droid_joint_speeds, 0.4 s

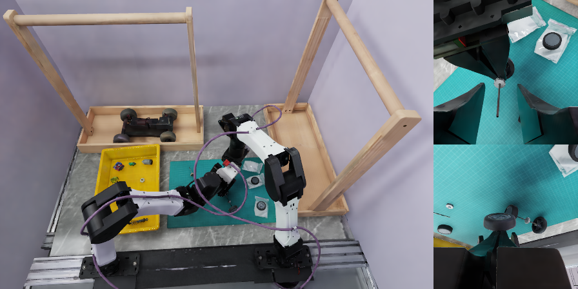R joints 23 116 97 -75 -4 58, 310 -129 96, -9 5 -100, -57 -82 1, 1. L joints -64 108 58 25 -20 3, 286 -111 101, 70 -60 -38, -70 -69 -20, 42. Camera -156 -49 972, 57 -3 -82, -5 -100 1

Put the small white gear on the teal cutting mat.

[0.00, 0.00, -0.01, 0.00, 0.00, -0.01, 1.00, 0.00, 0.00, 0.01, -0.03, 0.00, 0.00, 1.00]
